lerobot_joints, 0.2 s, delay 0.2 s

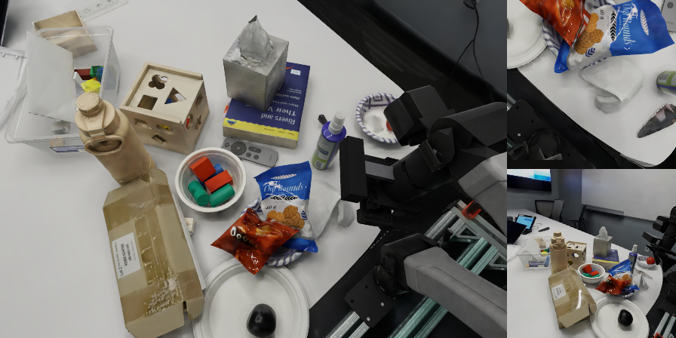R joints -22 51 50 -83 -14 -66, 100 -37 156, 18 19 -97, 71 -71 -1, 67. Camera 102 268 701, 34 -29 -89, -64 -77 0
{"j1.pos": -21.5, "j2.pos": 50.9, "j3.pos": 50.0, "j4.pos": -83.3, "j5.pos": -14.0, "j6.pos": -65.6, "grip.pos": 90}

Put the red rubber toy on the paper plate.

{"j1.pos": -41.1, "j2.pos": 64.4, "j3.pos": 56.5, "j4.pos": -80.1, "j5.pos": -16.6, "j6.pos": -88.4, "grip.pos": 91}
